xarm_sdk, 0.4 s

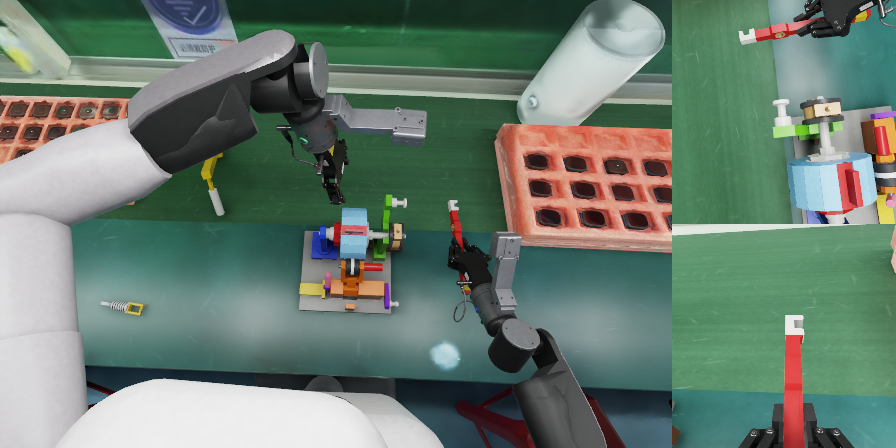R 373 -301 76, 84 12 -54, 6 -99 -12, 14. L 433 -32 259, 0 -24 -97, -100 9 -2, 69. Camera 142 -32 841, 33 1 -94, 4 -100 0
right.set_servo_cartesian([373.0, -301.3, 76.0, -167.2, -56.6, -7.3])
right.set_gripper_position(168)
left.set_servo_cartesian([432.9, -31.8, 258.5, -178.7, -13.8, -95.5])
left.set_gripper_position(837)

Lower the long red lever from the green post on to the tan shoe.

right.set_servo_cartesian([444.6, -251.4, 122.2, -156.4, -53.0, 4.7])
right.set_gripper_position(0)
left.set_servo_cartesian([433.1, -31.8, 258.6, -178.7, -13.8, -95.5])
left.set_gripper_position(850)
